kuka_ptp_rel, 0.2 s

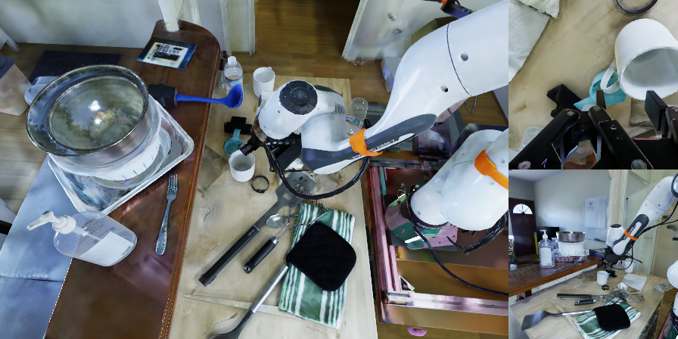R joints -29 -4 15 -144 -25 159 49, 521 -131 148, 28 -24 -93, 65 76 0, 45. Camera 475 308 862, 4 -45 -89, -100 -9 0

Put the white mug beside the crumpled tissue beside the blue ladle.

PTP_REL {A1 -0.53, A2 0.07, A3 0.50, A4 0.08, A5 0.00, A6 0.00, A7 -0.01}
GRIP(45.2)
